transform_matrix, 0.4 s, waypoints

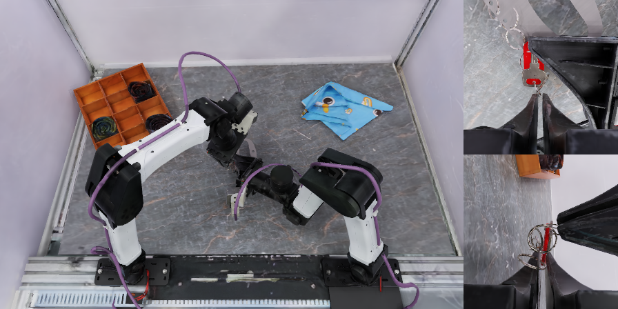R 304 31 84, 51 86 -10, 29 -6 95, 7. L 275 52 122, 20 -16 -97, -53 -85 3, 4. Camera -164 2 955, 49 4 -87, 1 -100 -4
right matrix: -0.809 0.295 0.508 0.304 0.514 -0.063 0.855 0.031 0.284 0.953 -0.100 0.084; gripper: 0.007
left matrix: 0.825 -0.528 0.201 0.275 -0.505 -0.849 -0.157 0.052 0.254 0.028 -0.967 0.122; gripper: 0.004

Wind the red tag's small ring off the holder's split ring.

right matrix: -0.812 0.256 0.525 0.310 0.515 -0.112 0.850 0.028 0.276 0.960 -0.041 0.100; gripper: 0.000
left matrix: 0.681 -0.523 0.512 0.278 -0.418 -0.852 -0.315 0.054 0.601 0.000 -0.799 0.135; gripper: 0.000
